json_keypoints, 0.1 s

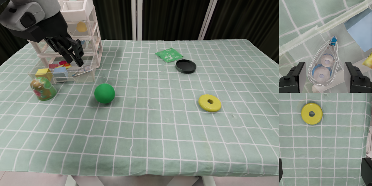R 324 -246 314, -2 2 -100, -100 0 2, 85. L 469 181 77, 15 -9 -98, 41 91 -2, 42. Camera 71 -57 343, 69 2 -73, 3 -100 1
{"right": {"points": [326.3, -247.6, 433.7, 376.8, -245.7, 312.8, 271.8, -245.6, 314.6]}, "left": {"points": [450.2, 191.8, 194.7, 481.4, 209.4, 76.0, 456.1, 152.4, 77.3]}}

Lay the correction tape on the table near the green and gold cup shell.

{"left": {"points": [456.7, 192.8, 169.5, 487.0, 208.5, 50.4, 460.4, 152.5, 52.3]}}
